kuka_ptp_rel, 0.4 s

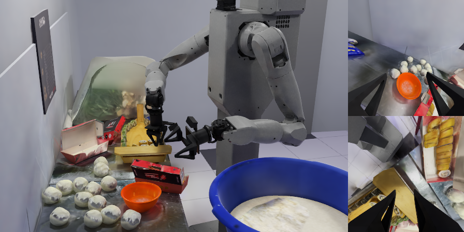R joints -51 -29 79 102 30 -29 87, 439 34 151, -7 4 -100, 75 66 -2, 42. L joints -23 6 19 -125 29 27 1, 492 372 278, 98 6 -19, 11 -96 27, 89. Camera 972 1695 919, -32 -88 -34, -94 35 0

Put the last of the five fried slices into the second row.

R: PTP_REL {A1 -4.73, A2 13.37, A3 10.87, A4 -9.57, A5 6.32, A6 -0.03, A7 -1.55}
R: GRIP(37.7)
